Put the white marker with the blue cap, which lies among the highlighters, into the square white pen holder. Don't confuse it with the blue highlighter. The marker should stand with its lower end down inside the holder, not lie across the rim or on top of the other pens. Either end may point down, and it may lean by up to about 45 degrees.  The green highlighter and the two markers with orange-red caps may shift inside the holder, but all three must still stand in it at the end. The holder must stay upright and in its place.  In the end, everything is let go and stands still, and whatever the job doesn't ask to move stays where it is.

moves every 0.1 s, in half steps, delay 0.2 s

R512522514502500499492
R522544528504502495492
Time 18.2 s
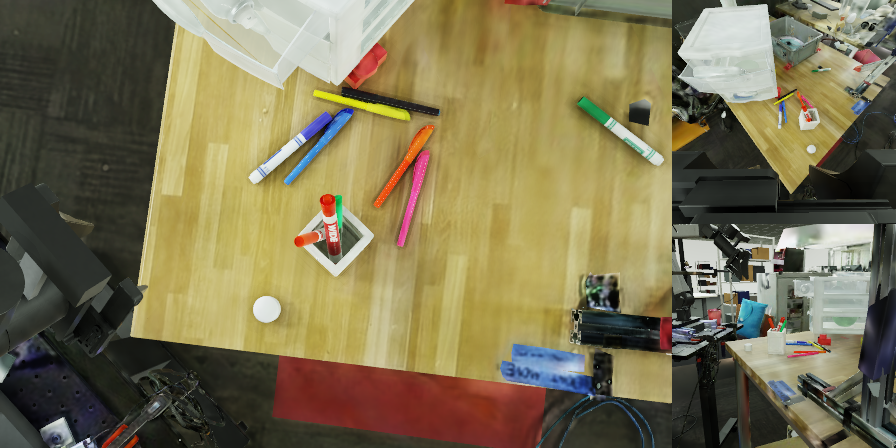C585 R447680258554569549567499426075

R529570538504502495491
R530598540500502500495
R524584535
R527578535500502500496
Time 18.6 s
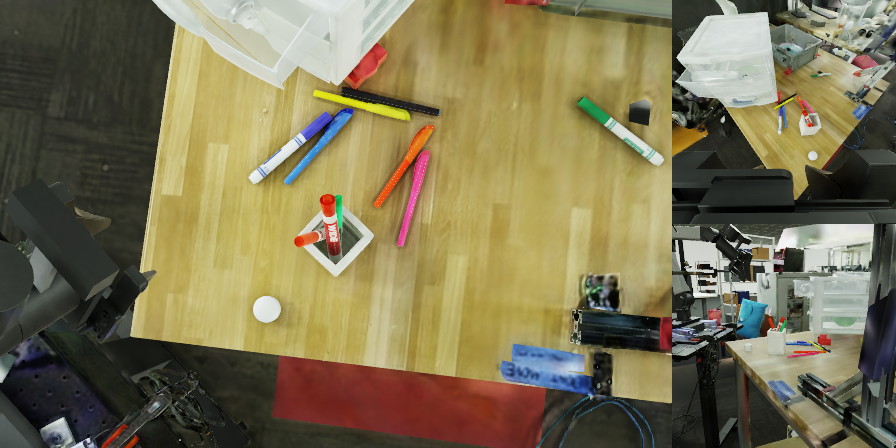C585 R450684261556565551567499426059

R529576538503502498492
R525576536
R522588536500502500496
R522590536500504500492
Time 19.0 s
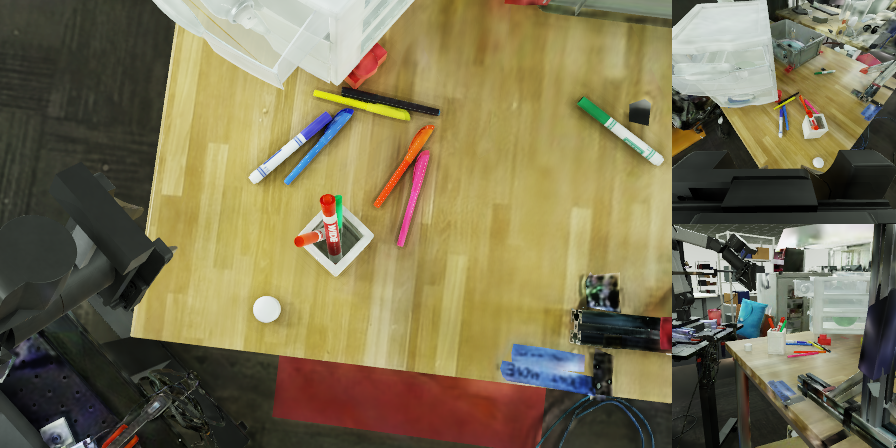C585 R454695266557565551567500426052

R522584536
R524590535499504498495
R524592535501502497492
R522588531
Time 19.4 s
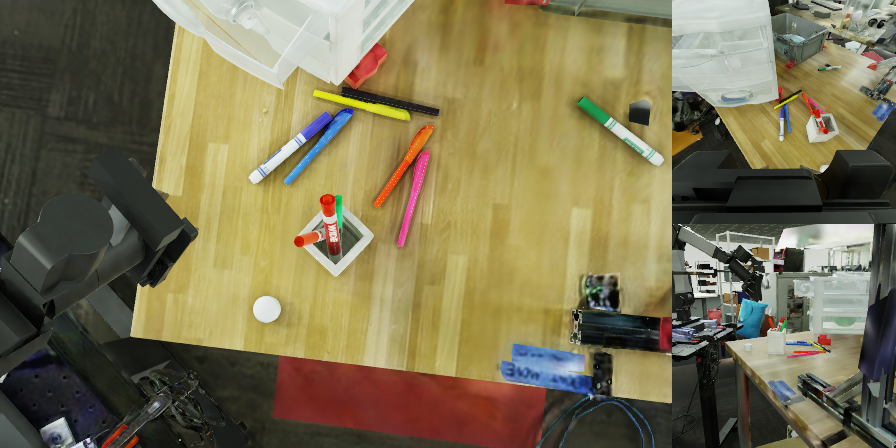C585 R458706271557565551567500426044

R521592530500502500495
R520592532500504500492
R519586531
R516590530
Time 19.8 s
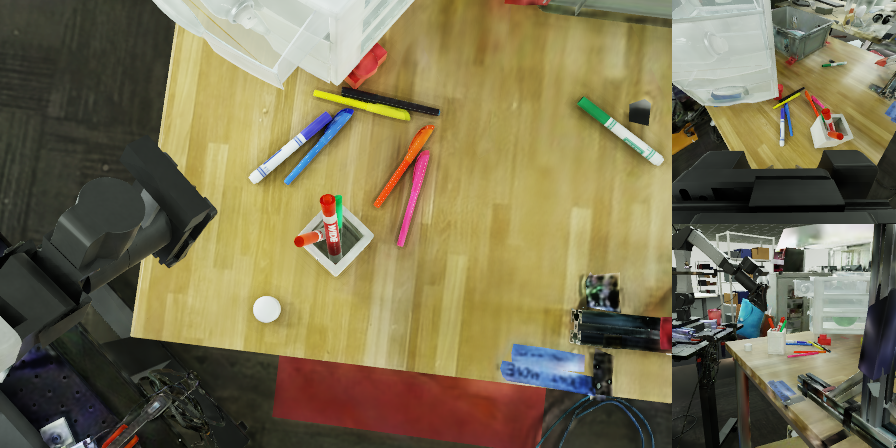C585 R462718277558564551566499425031

R515584526
R514576524
R510556518
R510542518
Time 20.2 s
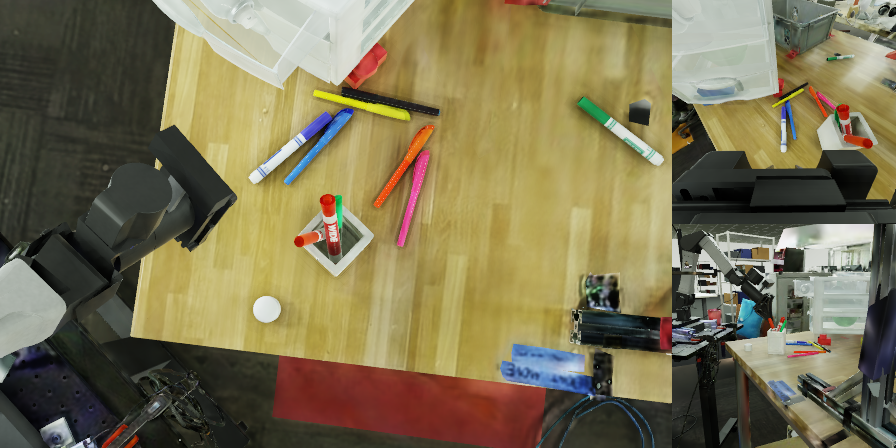C585 R465730281558564550566499425032

R510536518
R508538519
R505540514
R502536510
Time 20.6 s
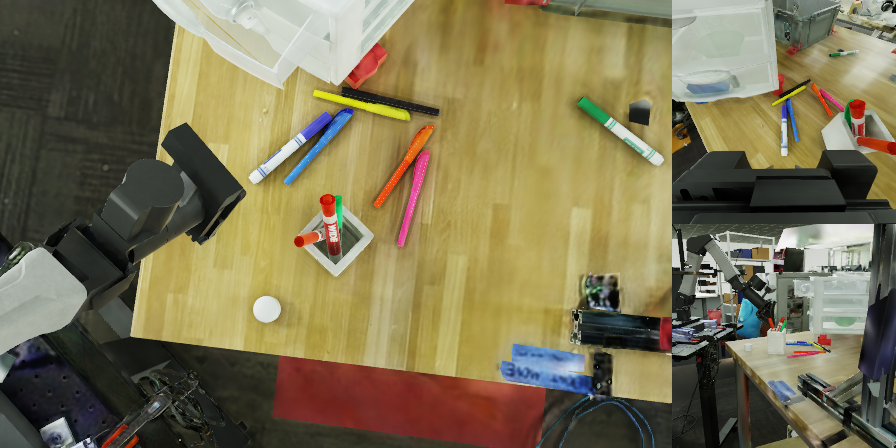C585 R467736283558564550566499425032

R501534509
R500532507
R500534507
R499536506
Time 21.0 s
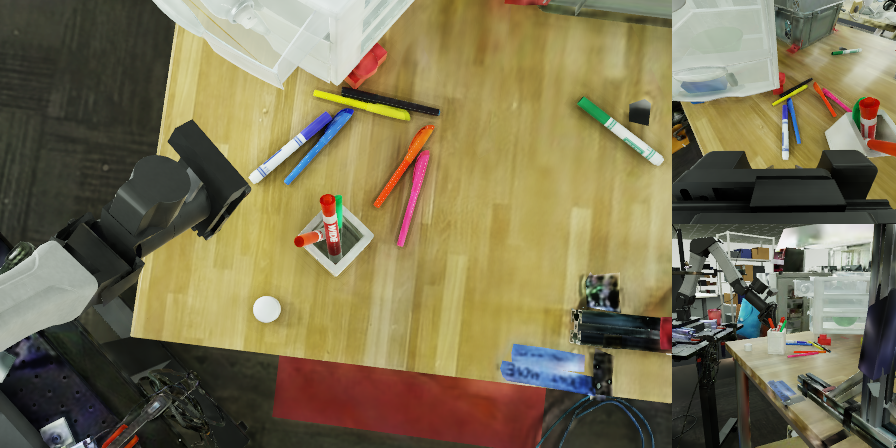C585 R468739285559563551566500425032

R498530504
R496526501
R496520501
R494520499
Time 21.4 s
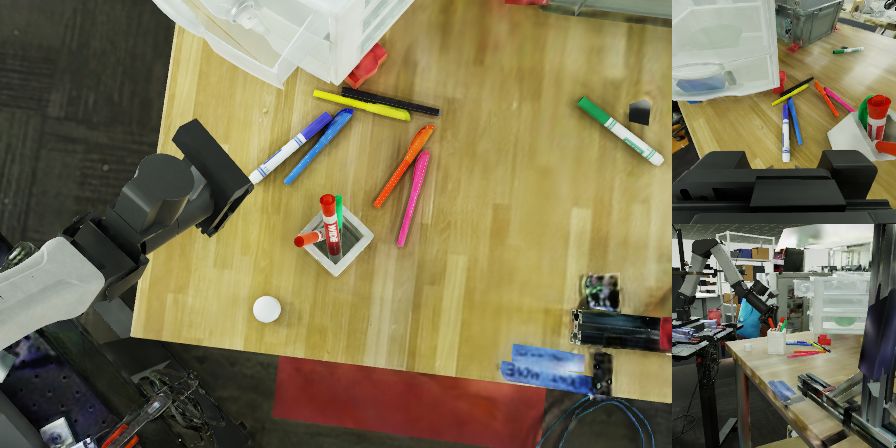C585 R468741286559563551566500425032

R494522499
R493522497
R493520497
R496514498
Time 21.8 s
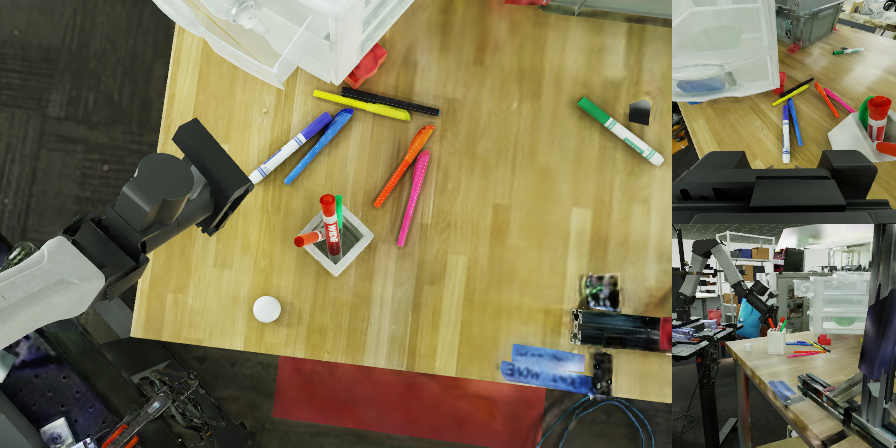C585 R468742286559563551566500425032

R499506498
hold
hold
hold
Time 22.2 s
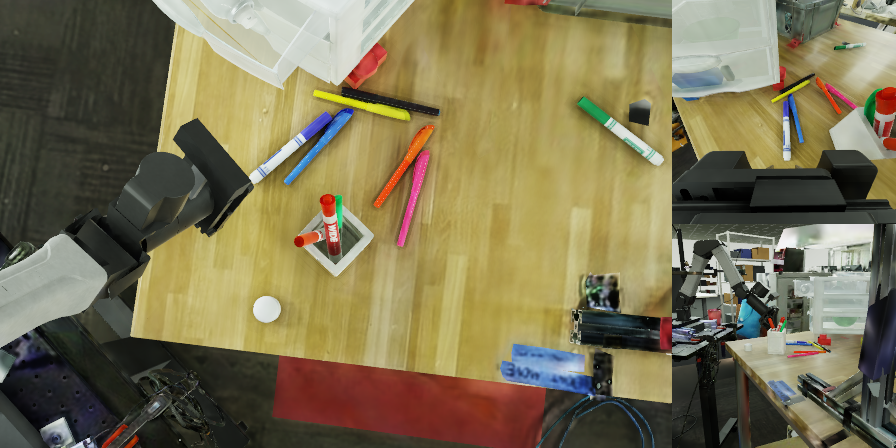C585 R468744286559564550565499424032

R515516507
R526528513
R528528512
R525524512
R522516511
R526512513
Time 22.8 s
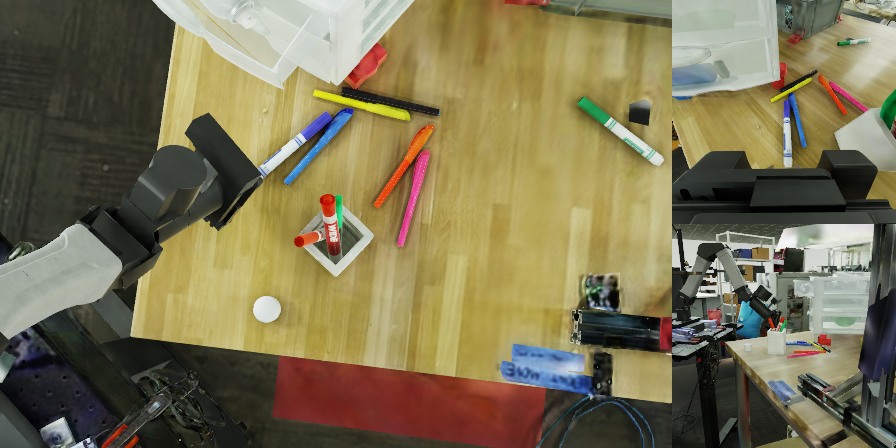C585 R470748288558565549565499424032

R524512510
R521510505
R519508504
R518508502
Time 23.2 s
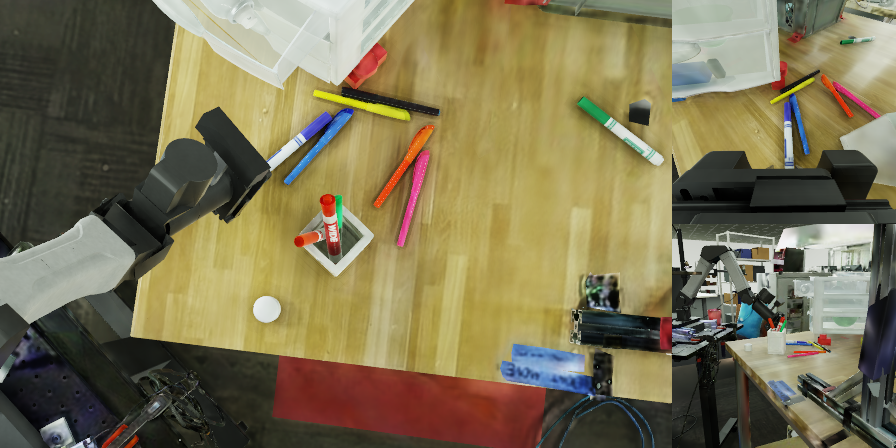C585 R472751291558565549565499424032

R519510504
R518510502
R514508500
R509504496
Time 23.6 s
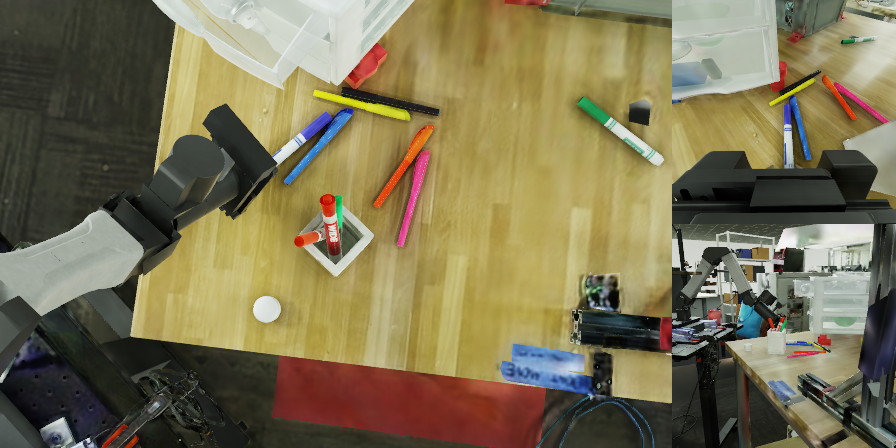C585 R474753292559564549565499424032

R508500494
R509498496
R508500494
R508500494
R507500495
hold
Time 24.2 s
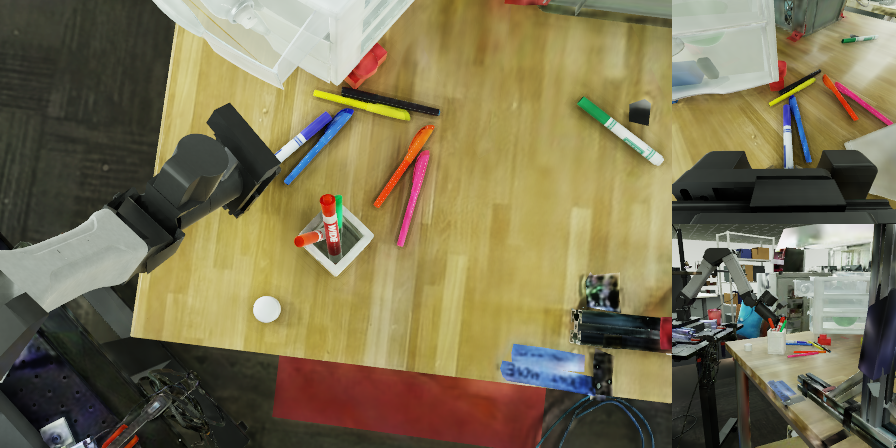C585 R475753292559564549565499424032

hold
hold
hold
hold
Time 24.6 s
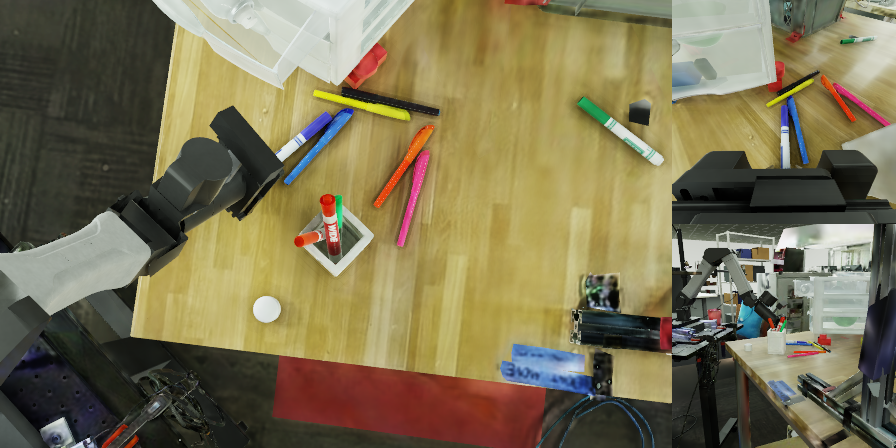C585 R476753292559564550565499424032

hold
R500500500498500501474
R500500500498500501474
R500500500498500501487
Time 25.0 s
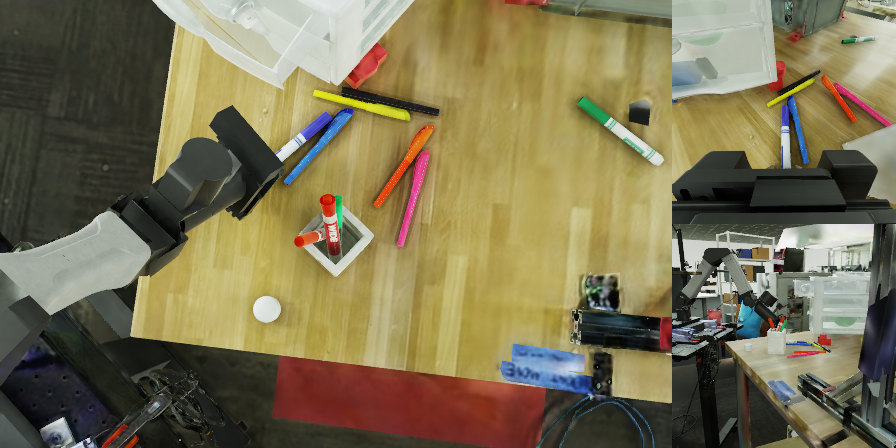C585 R476753292558564550565499424026

R498502497498500501495
R498504497498500501495
R497504495498500501495
R481488484
R464474469498502504490
R458454468501508512490
R460434474505516518490
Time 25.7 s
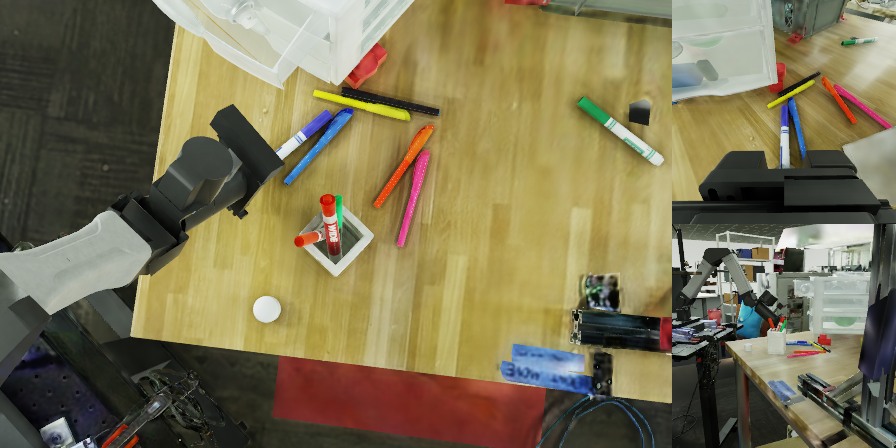C585 R475753292558564550566499424012

R472416488513524523490
R472410491515528526490
R470410489517532532490
R469408490518534534490
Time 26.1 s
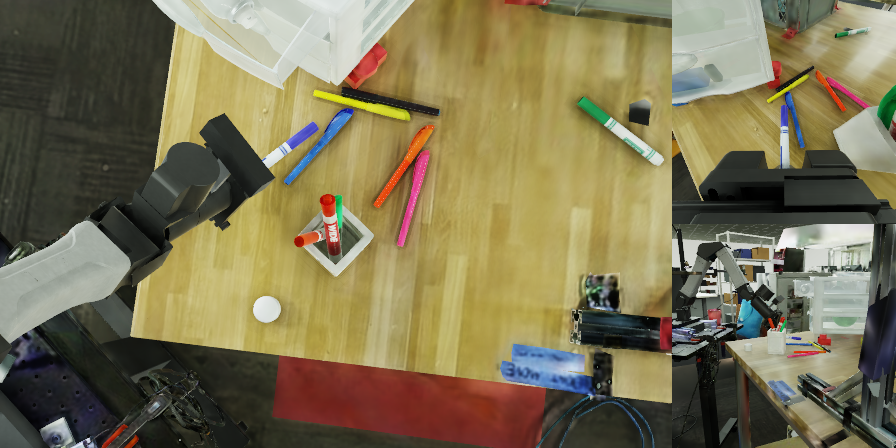C585 R470746288556568547561505421012

R470404489520536535490
R471400486521538537490
R474400484522540538490
R473400482522540538490
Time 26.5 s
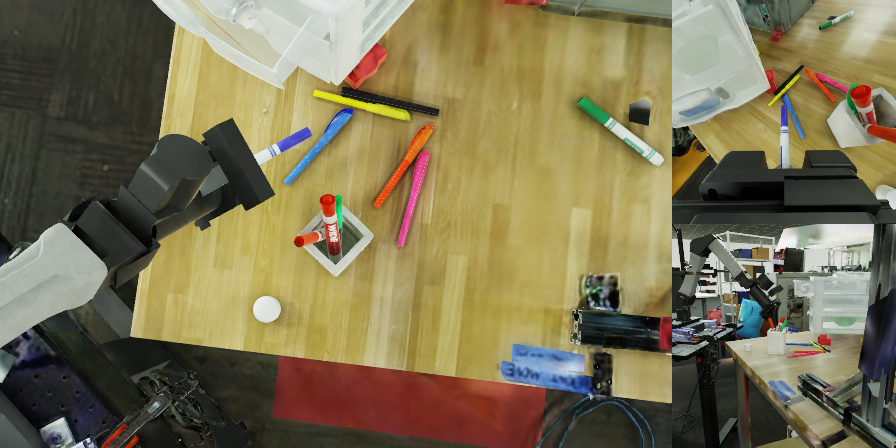C585 R467734287552573544546519413012

R474402479523540540490
R471402479521540541490
R474402477521540541490
R477402477521540541490
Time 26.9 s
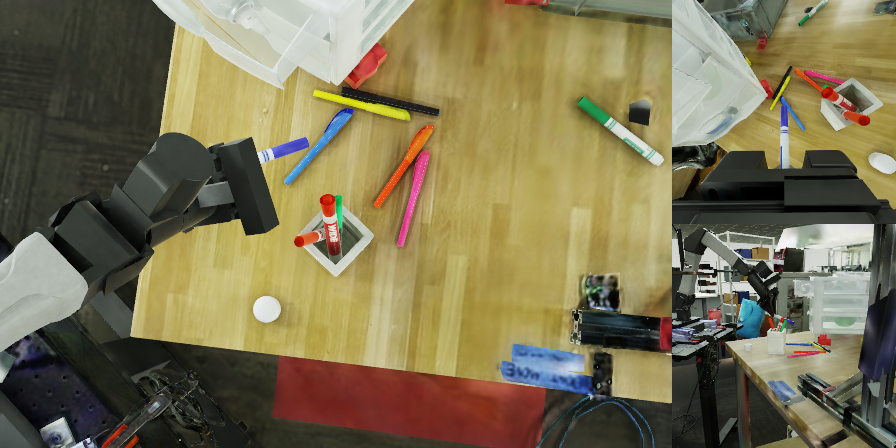C585 R465721285547578542525533409012

R478404476523540540490
R483406475523540540490
R486410473523540540490
R492410474523540540490
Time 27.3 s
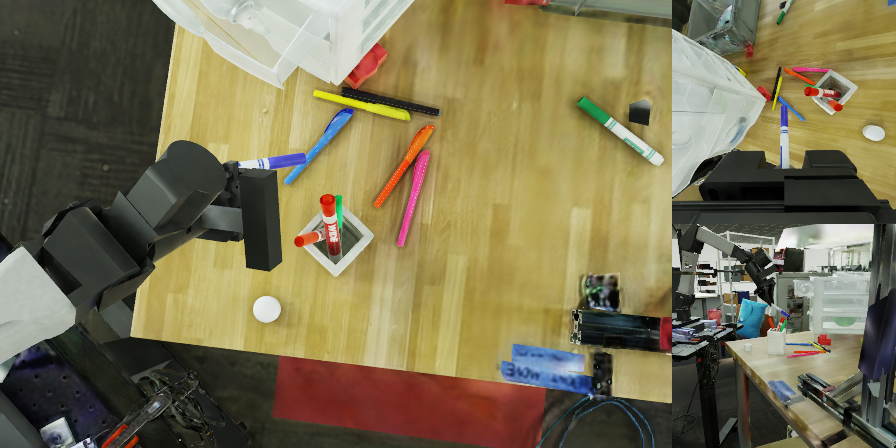C585 R465709282541582540501544410012

R498416472523540540490
R504422471523540540490
R511436470521540541490
R517450471521540544490
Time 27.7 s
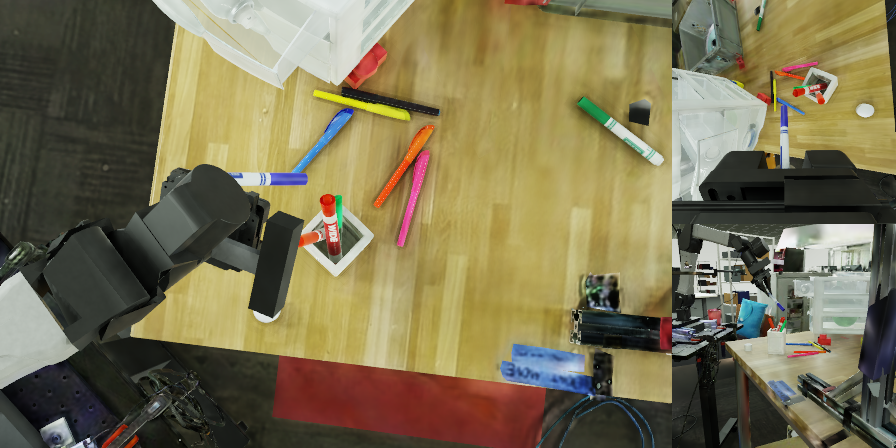C585 R467698279534584542475551418012

R525470473519540545490
R528482473520538547490
R532488473520538547490
R538488474521538544490
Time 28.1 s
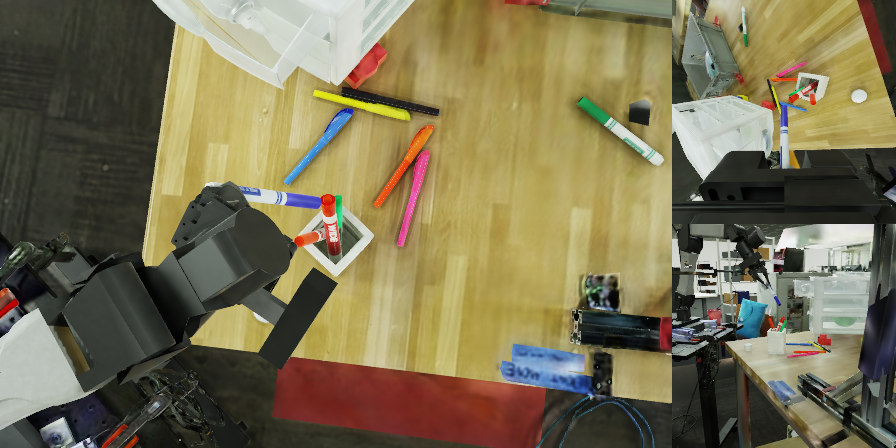C585 R473689274529585544451553431012

R543488478521538544490
R545492481521538544490
R545496484521538544490
R545502484521538544490
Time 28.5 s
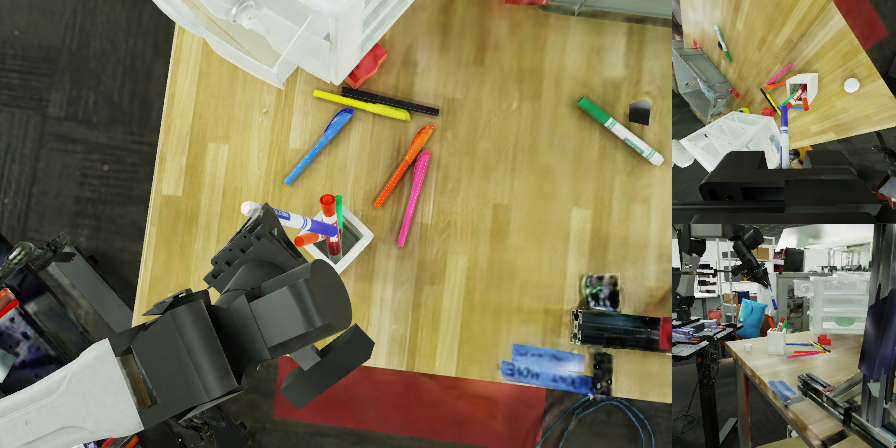C585 R482688269521586547429546447012

R542506488521538544490
R545506488522538543490
R543510492522538543490
R541512496521536541490
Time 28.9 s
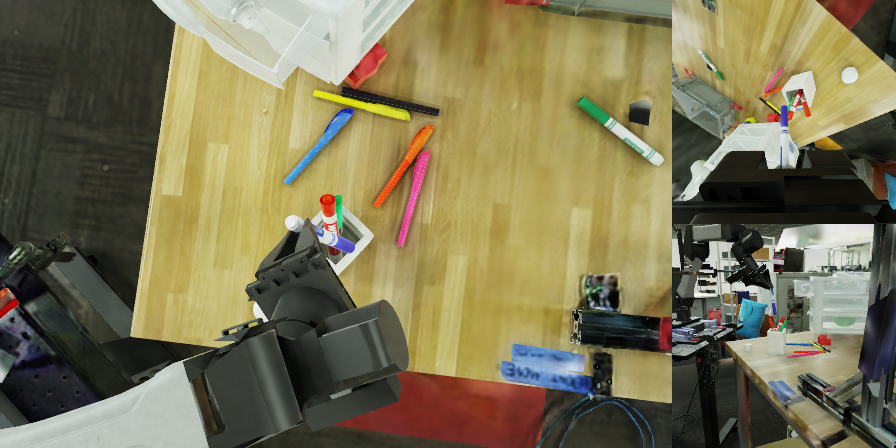C585 R492690265514585551413535466012

R537514501520534540490
R532516504519532538490
R521508505515522529490
R513508508513520525490
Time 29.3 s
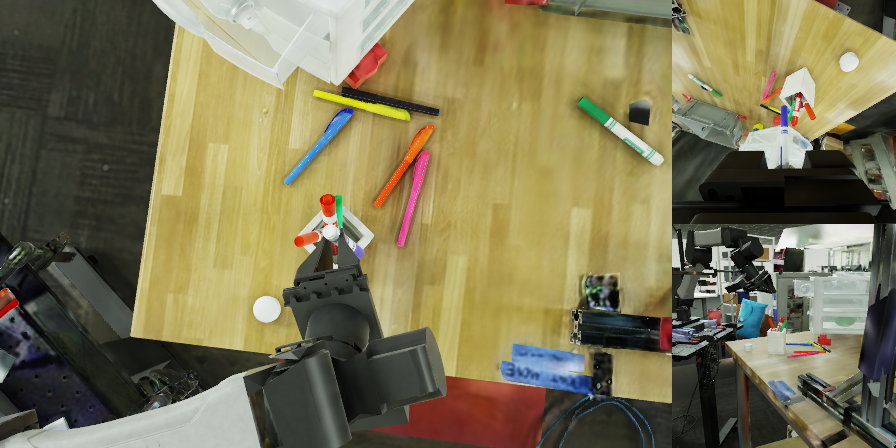C585 R499694264508582556403521484012

R511506509513516523490
R511508512512516521490
R510508508510512518490
R507510507507510514490
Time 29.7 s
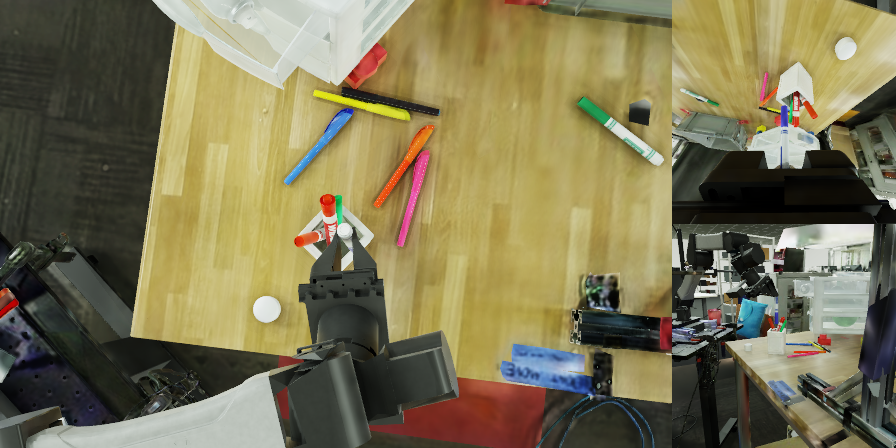C585 R501697265504580560401510493012

R505508507507510510490
R505508507507508510490
R503512508507508510490
R503508508506508508490
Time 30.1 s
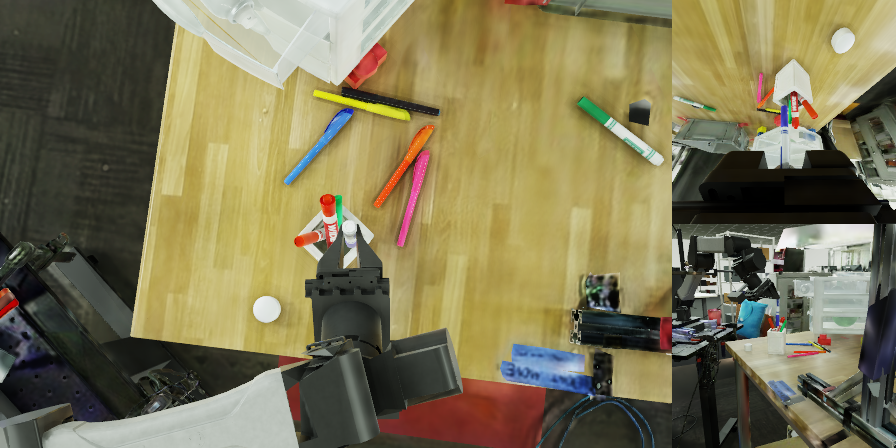C585 R502699266501579562400503497012

R503510508505506507490
R502506506503504505490
R503502505
R502504506
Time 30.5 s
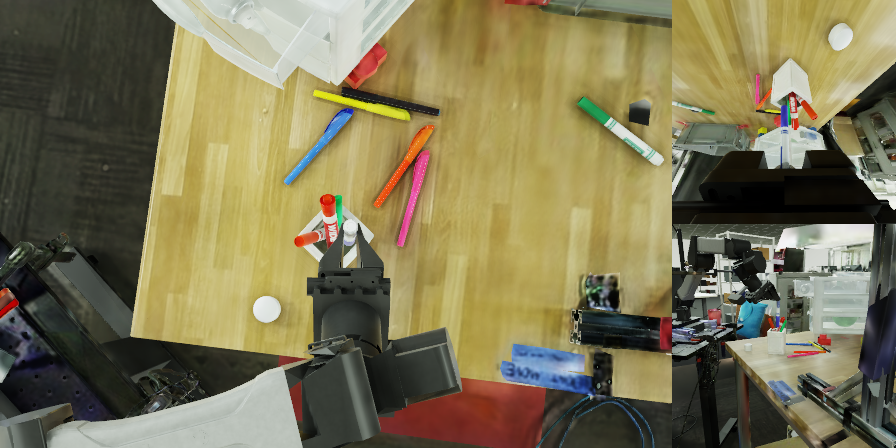C585 R502700266500578562400501500012

R503504505
R501504504
R499506503
R498506501
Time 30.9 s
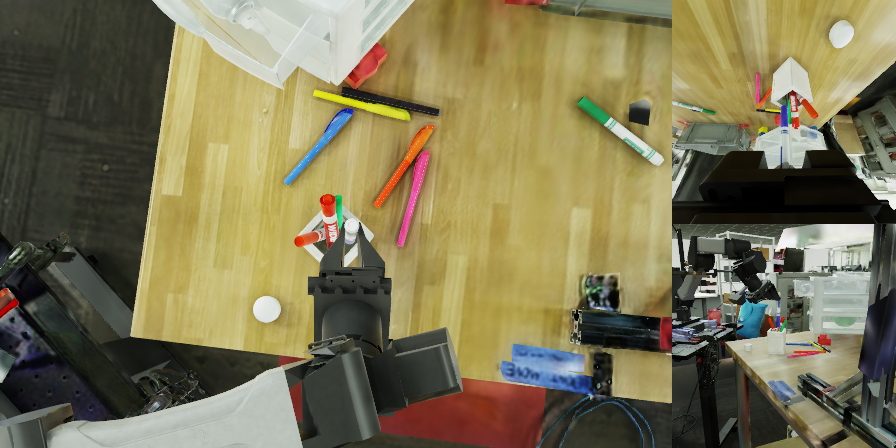C585 R503700266501577563400500501012

hold
hold
hold
R500510500502500499490
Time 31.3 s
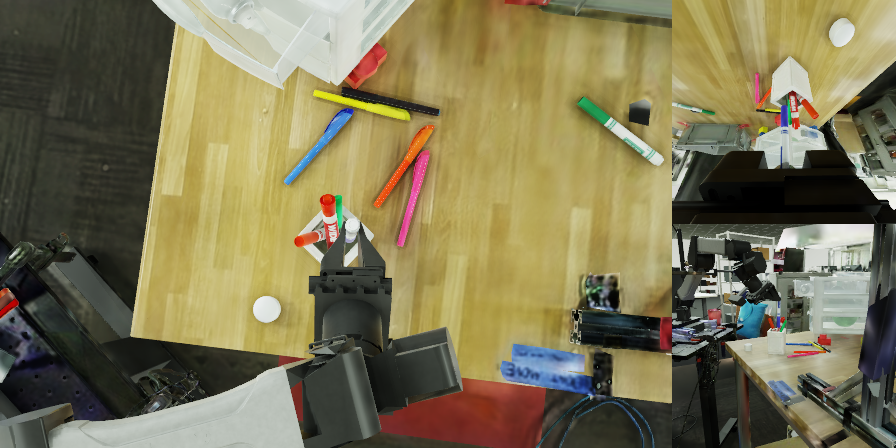C585 R503700267500577564400499501012

R501518502502500496490
R501522502
R504510502503500493490
R511506502502500489490
R516512501503500491490
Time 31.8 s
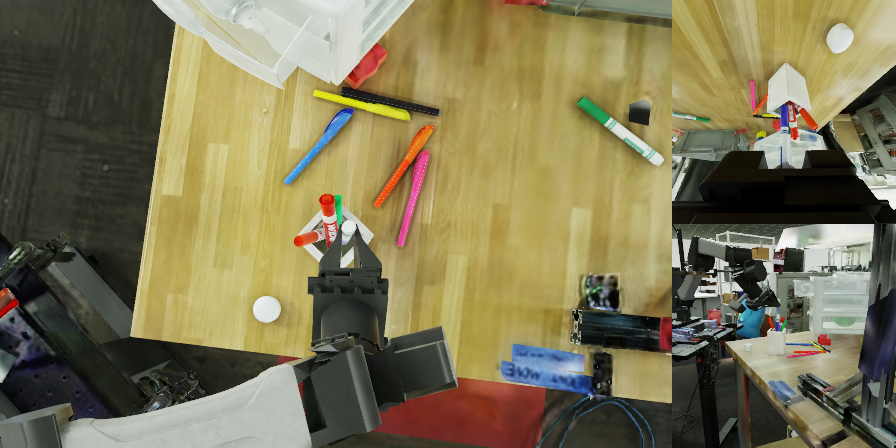C585 R502707267498577564400497501012

R514524503503500491490
R514536503502500492490
R510548500501500494490
R510544500
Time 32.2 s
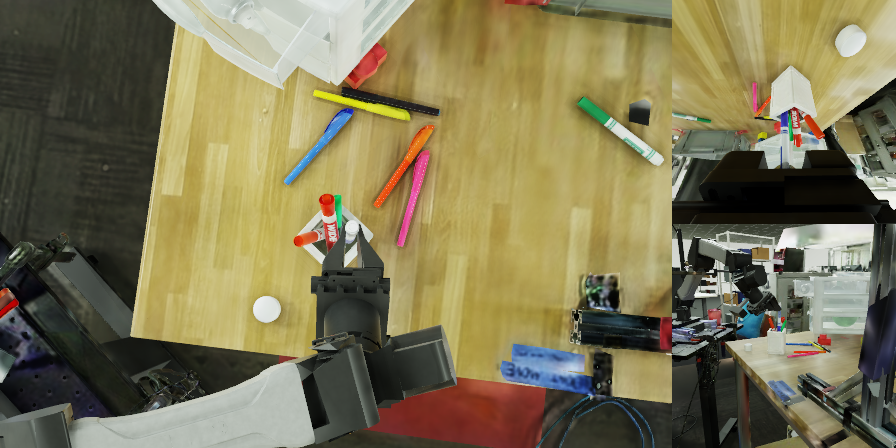C585 R503711267500577564400499501012

R510538500501500494490
R510520500501500494490
R507516500
R507512500
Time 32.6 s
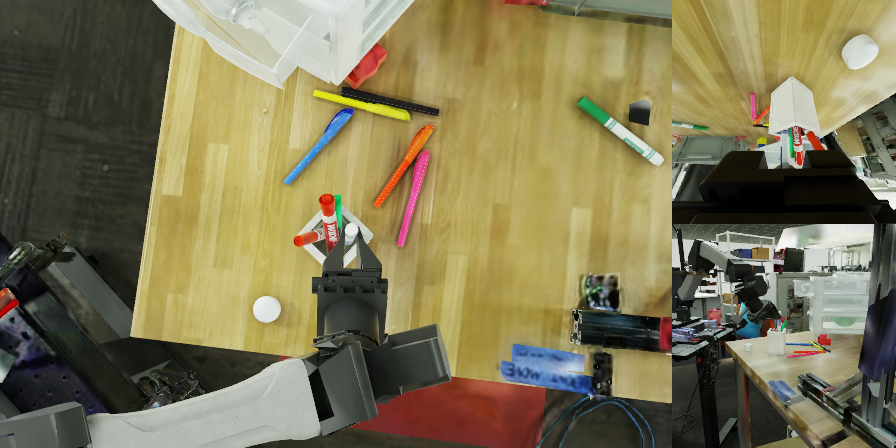C585 R503719267500577564400499501012

R503516498
R502516499
R502516499
R503516498
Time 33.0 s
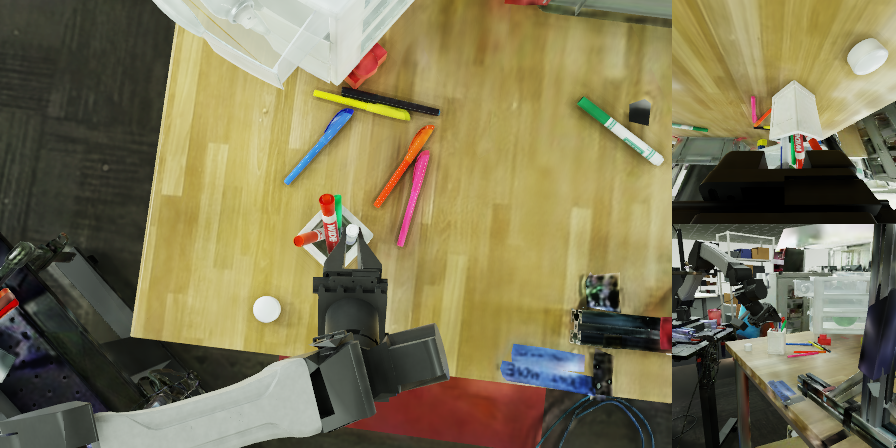C585 R503722267501576565400500501012

R504514499
R504510499
R502506499
hold
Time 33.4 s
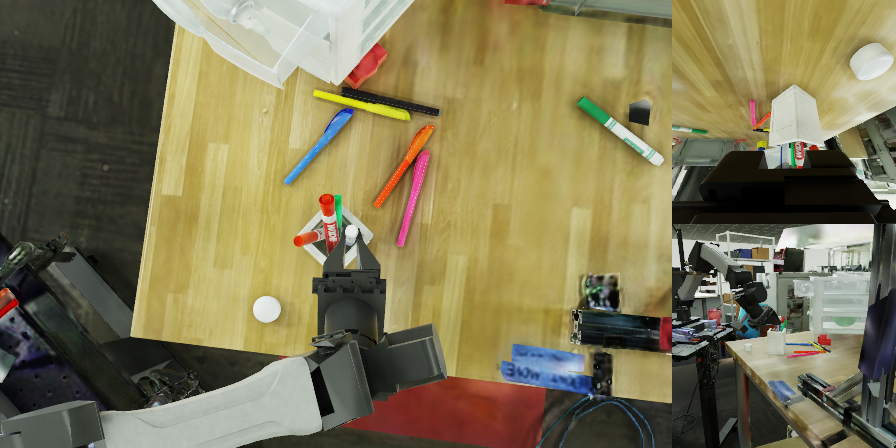C585 R503724267501576565400500501012

hold
hold
R502496499
hold
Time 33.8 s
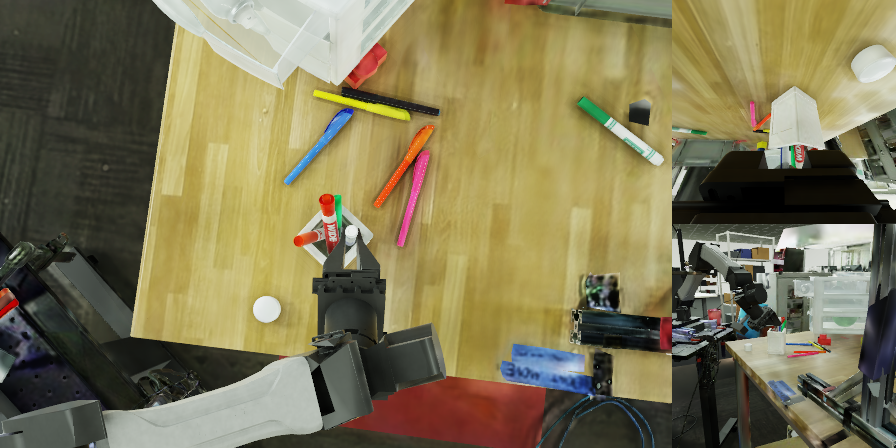C585 R503725267501576565400501501012

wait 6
R502498499498500501517
R502498499498500501517
R502498499498500501515
hold
hold
hold
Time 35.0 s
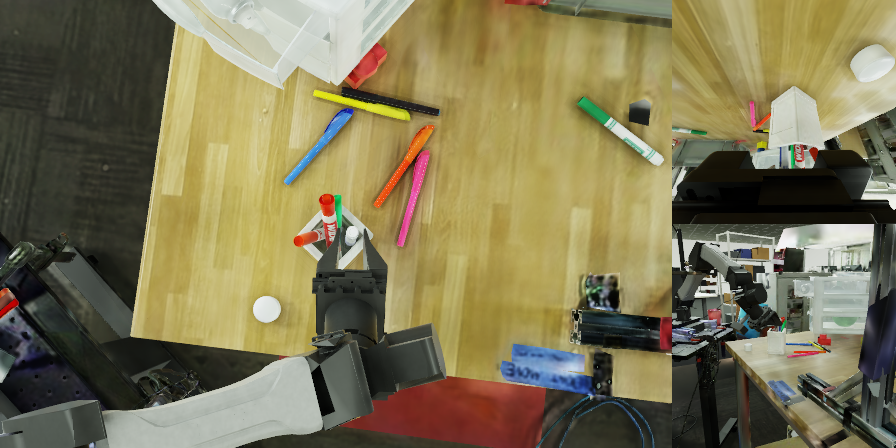C585 R503724267501576565400500501028

R501504497
R495490479
R493476459499498503500
R493454434
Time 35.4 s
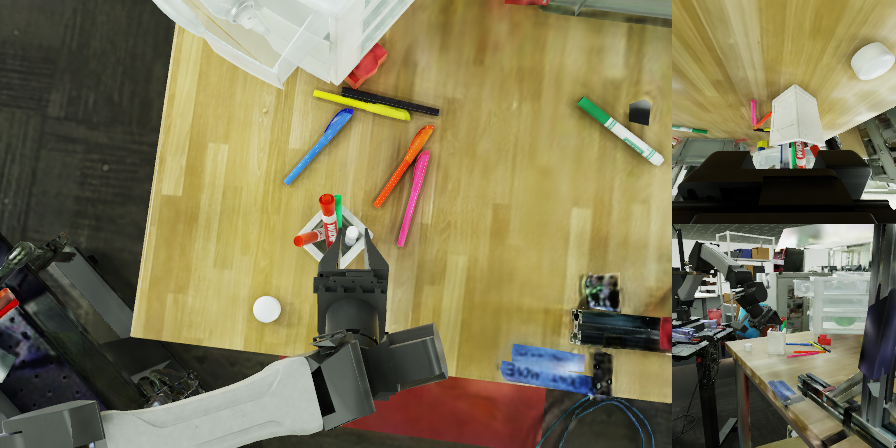C585 R503724267501576565400500501027

R495430419
R497422429
R493418444503496493500
R488430476504496492500
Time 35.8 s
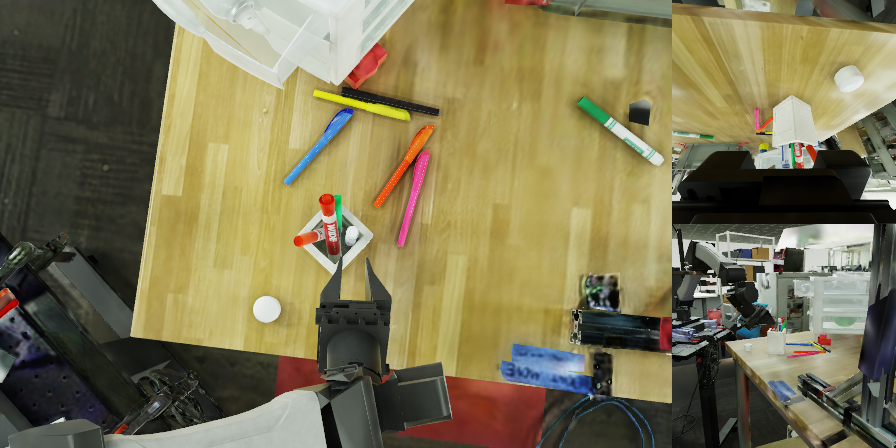C585 R504722256499577563400497503027

R487442495504494492500
R487450506504494492500
R491456508503496491500
R496456508503496491500
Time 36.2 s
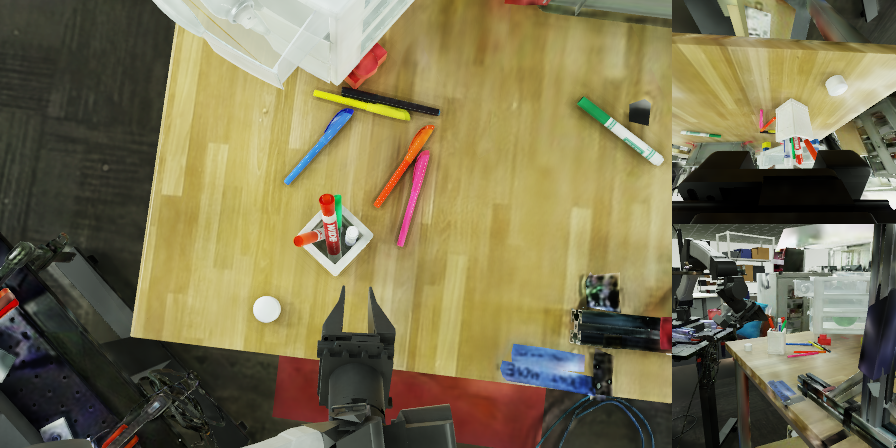C585 R504717250499578563400496504027

R496456508505496489500
R496460508503496491500
R498470508503498493500
R497488507
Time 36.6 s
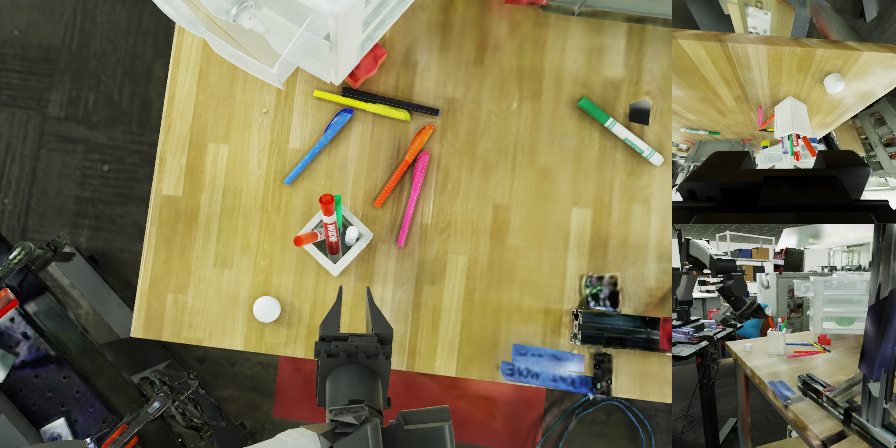C585 R503715250500577564400498502027

R498504504
R498510501
R500510500
R500510500
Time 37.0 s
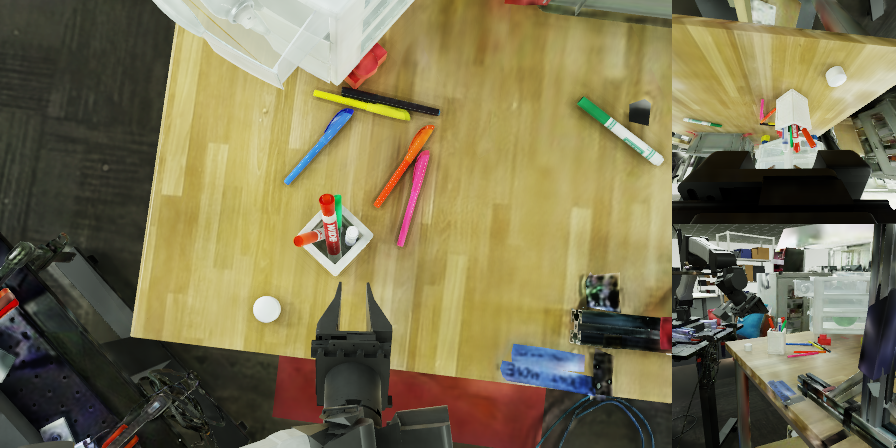C585 R503711251501576565400501502027

R500510500
R500508500
R500508500
R500508500
R500508500
R500508500
R499508498
R499508498
R500508500
R500508500
R499508498
R499508498
R500508500
R502506499
R502506499
R502504499
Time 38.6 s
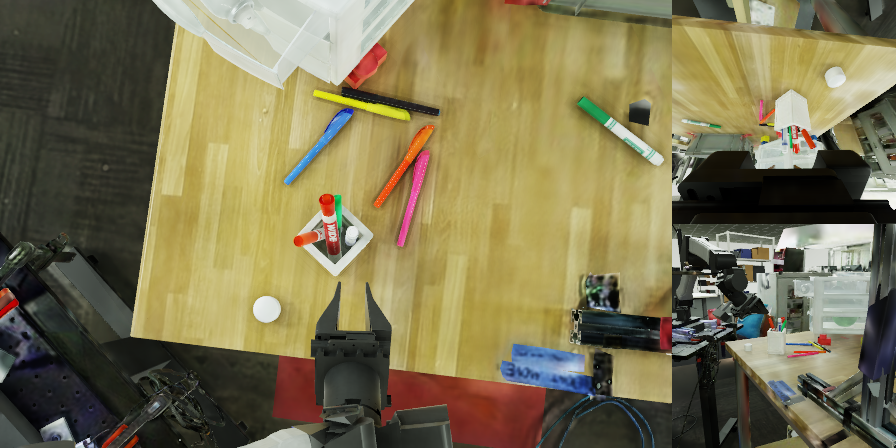C585 R503711251501576564400500501027

done
